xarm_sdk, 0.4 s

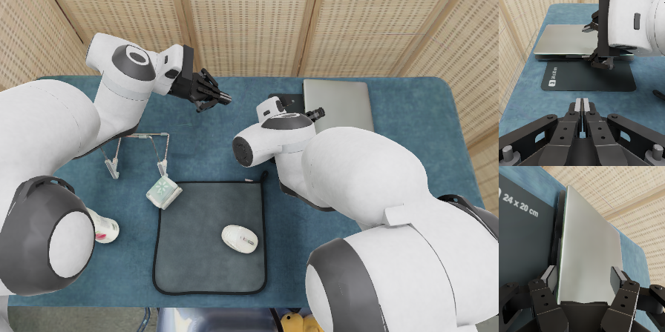R 717 -184 61, 61 -58 -54, 3 -66 75, 61. L 717 66 135, 5 -82 -58, -100 -6 0, 1. Camera 249 -10 845, 36 0 -93, 4 -100 2
right.set_servo_cartesian([716.8, -183.6, 60.9, 125.6, -22.7, 30.8])
right.set_gripper_position(609)
left.set_servo_cartesian([717.1, 66.3, 135.5, 179.8, -54.7, -86.4])
left.set_gripper_position(13)

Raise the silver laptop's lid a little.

right.set_servo_cartesian([713.3, -204.0, 94.2, 124.6, -21.4, 29.9])
left.set_gripper_position(4)
